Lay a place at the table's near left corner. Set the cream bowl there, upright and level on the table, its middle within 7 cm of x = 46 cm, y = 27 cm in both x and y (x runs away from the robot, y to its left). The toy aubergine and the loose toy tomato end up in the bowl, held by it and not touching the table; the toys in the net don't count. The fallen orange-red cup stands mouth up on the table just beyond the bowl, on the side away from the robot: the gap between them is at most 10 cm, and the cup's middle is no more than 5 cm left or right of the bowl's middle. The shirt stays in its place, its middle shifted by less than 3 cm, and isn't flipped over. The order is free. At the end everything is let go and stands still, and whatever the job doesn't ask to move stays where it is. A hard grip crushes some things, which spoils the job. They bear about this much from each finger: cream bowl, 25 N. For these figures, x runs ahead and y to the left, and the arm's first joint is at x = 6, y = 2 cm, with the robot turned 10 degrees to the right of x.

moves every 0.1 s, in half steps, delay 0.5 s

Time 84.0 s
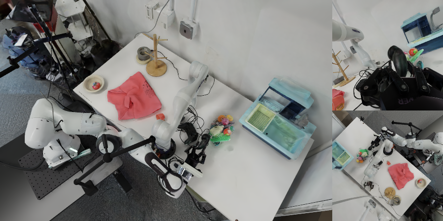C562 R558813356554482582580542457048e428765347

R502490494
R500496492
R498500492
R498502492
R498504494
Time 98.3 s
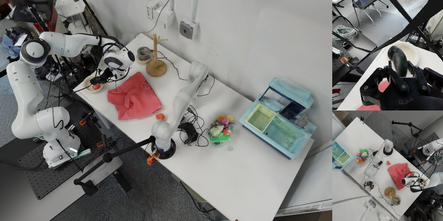C562 R387807472428570499511514598048e342700431

R475578527494496490490
R483588517494500492490
R487592515496504494490
R491586512496504496490
R496580508496504496490
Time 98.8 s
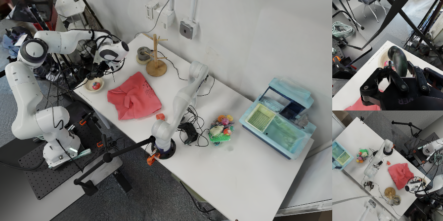C562 R378810484431572491499511599048e339703431

R502560506498506498490
R504542504498506498490
R506528504
R504522504
R502520504500504500514
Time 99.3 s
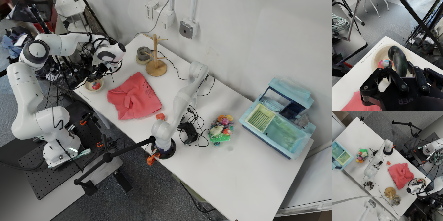C562 R375822486434574488497513599048e337708434

R500520504500504500514
R500520500498504498514
R500516500498502498508
R500510498
hold
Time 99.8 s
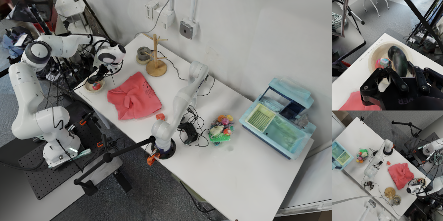C562 R375825486434574488497513599048e337712435

R498496500
R498494500
R498494500
R500494500
R500494498
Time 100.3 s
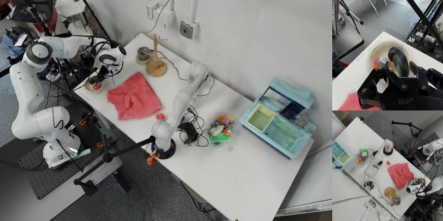C562 R375828486434575489499514599062e337714436

R502476498
R506458498
R514424491
R521394481
R525390469
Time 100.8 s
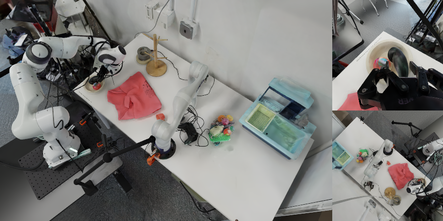C562 R375827487435575489499514599062e337713436

R528396459498500506500
R514430463498500508500
R501460468498500508500
R491482474498498506500
R489492476496496506500
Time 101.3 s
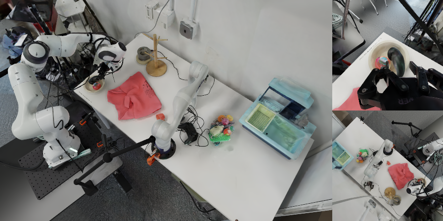C562 R380817487437577490499513599062e336711435

R491492478496496504500
R491492480498496504500
R491492486
R490492492
R494494496
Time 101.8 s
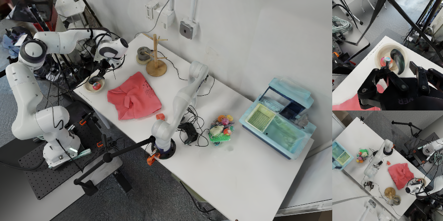C562 R383809485436576491501512599062e337705432

R498496498
hold
hold
R504504502
R504504502
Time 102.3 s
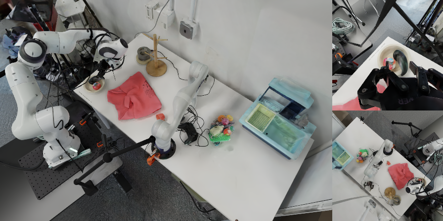C562 R382808483435575489500514599062e337704432

R504504502
R504504502
R506504502
R506504502
R504504502
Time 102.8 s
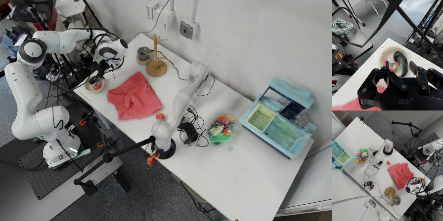C562 R381808482434574489499513599062e338703431

R504504502
R502504502
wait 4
R519504489502498496500
R537506478506496492500
R558510460511494486500
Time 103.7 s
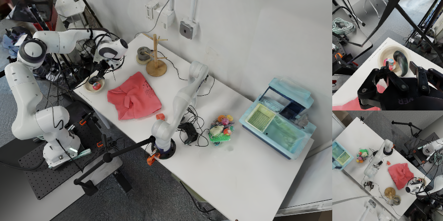C562 R382808482434575490499513599062e338703431

R572510445515492483500
R581510437517492479500
R556504450513494485500
R552504450511494484500
R554504448513492481500
R567506443515490477500
R552502450513490481500
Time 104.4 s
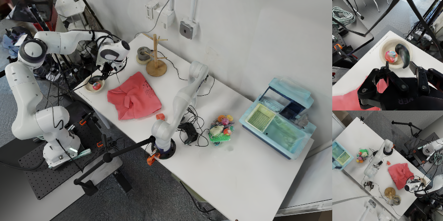C562 R390811479440579492497507600062e339703431

R554500448513490481500
R560502449513490479500
R568502445515490477500
R554500454513492481500
R556500454515492479500
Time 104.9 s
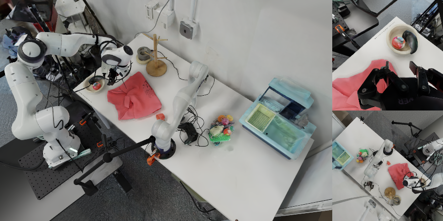C562 R404813469450587498492498600062e339702431

R562500455515490477500
R570500451519490475500
R556498462517492479500
R560498459517494479500
R566498457517492477500
